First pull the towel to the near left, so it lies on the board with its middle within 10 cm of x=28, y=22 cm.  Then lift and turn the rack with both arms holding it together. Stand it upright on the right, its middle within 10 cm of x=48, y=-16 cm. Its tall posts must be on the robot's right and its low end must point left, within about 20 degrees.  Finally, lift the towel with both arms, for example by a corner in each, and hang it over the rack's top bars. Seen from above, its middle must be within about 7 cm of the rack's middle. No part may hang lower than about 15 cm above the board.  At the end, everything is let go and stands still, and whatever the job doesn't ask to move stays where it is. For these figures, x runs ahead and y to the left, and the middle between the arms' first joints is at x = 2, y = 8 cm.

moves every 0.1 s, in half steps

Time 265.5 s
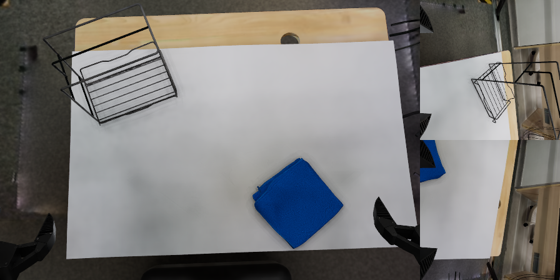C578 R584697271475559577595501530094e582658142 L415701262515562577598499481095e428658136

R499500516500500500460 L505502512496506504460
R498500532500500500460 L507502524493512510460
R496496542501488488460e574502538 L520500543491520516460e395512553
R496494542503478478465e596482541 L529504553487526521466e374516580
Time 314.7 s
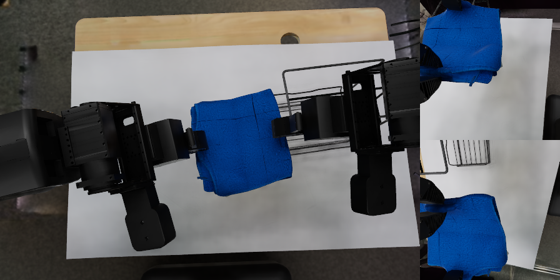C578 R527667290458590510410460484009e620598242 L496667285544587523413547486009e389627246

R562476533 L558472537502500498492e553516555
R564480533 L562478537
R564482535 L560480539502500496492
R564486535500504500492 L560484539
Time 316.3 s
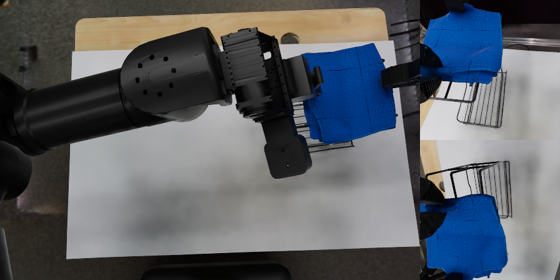C578 R571669310458590512409460487009e623603240 L539669306547585522414550488009e429631270

R508514506 L502514508
R506520504 L500518506
R508520504 L498522504
R506514504 L498518506
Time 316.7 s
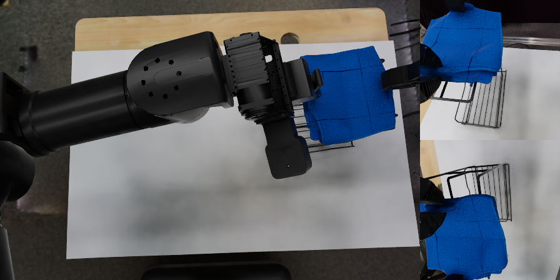C578 R573673311458590512409460487009e623604240 L540672306547585522414550488009e430633270

R506512504 L498514506
R506510504 L498510506
R504508504 L498510506
R504508504e498490500 L498510506
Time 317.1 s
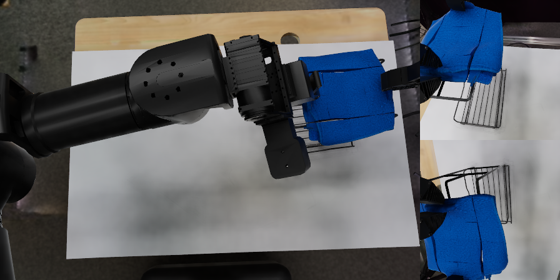C578 R573675311458590512410459487009e623605240 L540674306547585522414550488009e430634270

R504510504e498490500 L498510506
R504506502 L498508504
L498504504
L498500504
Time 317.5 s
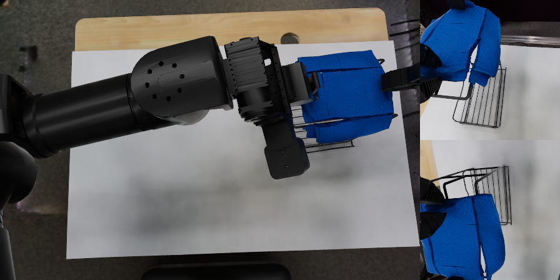C578 R574676311458590512409460487009e623604240 L540676306547585522414550488009e430634270

L498500504
L498500506
L498500504
hold
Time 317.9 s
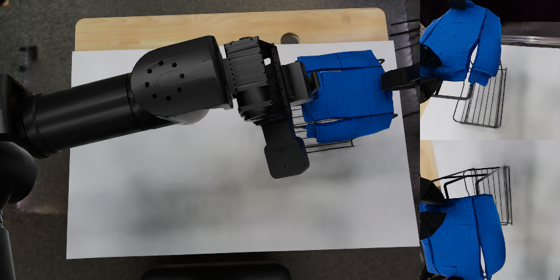C578 R574676312458590512409460487009e623604240 L540676307547585522414550488009e430634270

hold
hold
R500500500500500500522 L498498502500500498522
R500500500500500500522 L498498502500500498522
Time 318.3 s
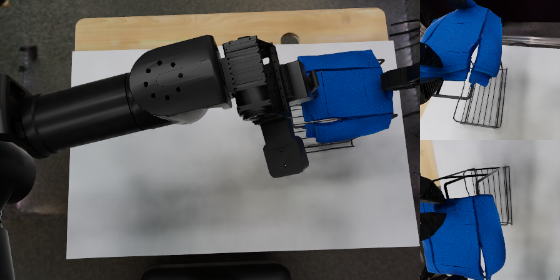C578 R574676312458590512409460487017e623604240 L540676307547585523415551488017e429634270

R500500500500500500518 L500498500500500500518
R500500500500500500507 L502500498500502500507
hold
hold
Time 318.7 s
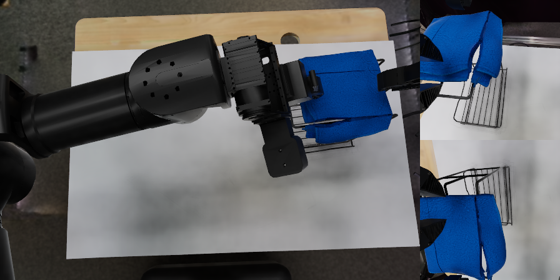C578 R574676312458590512409460487029e623604240 L540676307548585522415551488029e429634270

hold
hold
R506478500500500500510 L496478496500500500511
R510456498500500500510 L490456495500500500511
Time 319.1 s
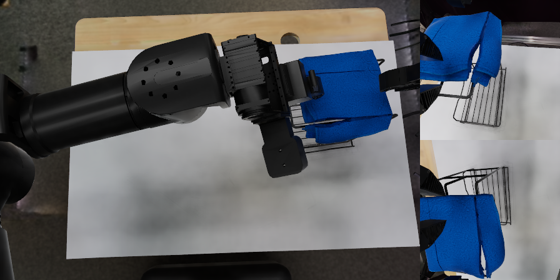C578 R575673311458590512409460487034e623603240 L539673306547585522415550488034e429633270

R516424499500500500508 L484422493502500500508
R520406497 L478404491
R514438505 L488434497
R506482506 L496476502
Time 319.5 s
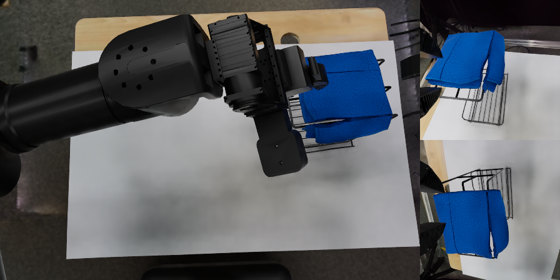C578 R577660311458590512409460487039e622598240 L536660305548585523415551488039e427628270

hold
hold
hold
hold
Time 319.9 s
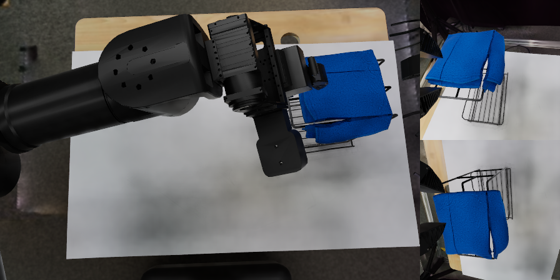C578 R577660311458590512409460487039e622598240 L536660305547585523415551488039e427628270

hold
hold
hold
hold
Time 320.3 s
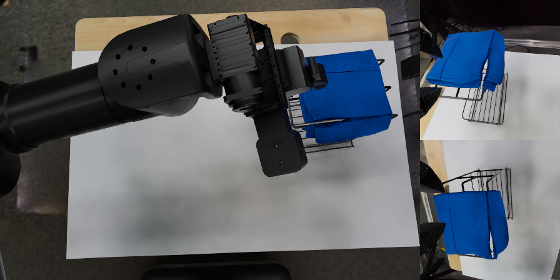C578 R578660311458590512409460487039e622598240 L536660305547585523415551488039e427628270

hold
hold
hold
hold
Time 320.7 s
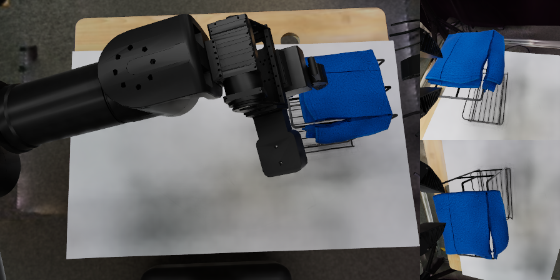C578 R577660311458590512409460487039e622598240 L536660305547585523415551488039e427628270

done
